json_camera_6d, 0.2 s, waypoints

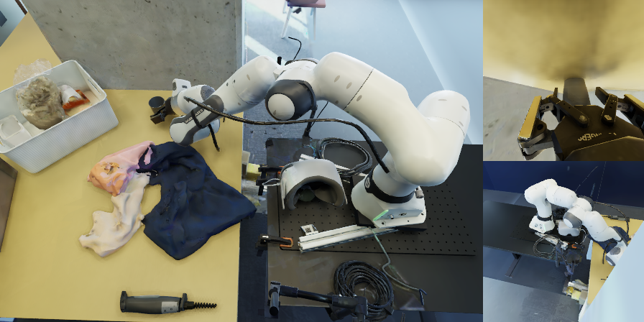R -344 -208 1168, -69 1 72, -48 74 -47, 87. Camera 889, 0 -53 -85
{"arm": {"position": [-0.344, -0.208, 1.168], "rotation": [0.538, 0.676, 0.503, -0.482, 0.737, -0.474], "gripper": 0.087}}

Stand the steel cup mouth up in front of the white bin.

{"arm": {"position": [-0.344, -0.210, 1.168], "rotation": [0.549, 0.671, 0.499, -0.478, 0.741, -0.471], "gripper": 0.087}}
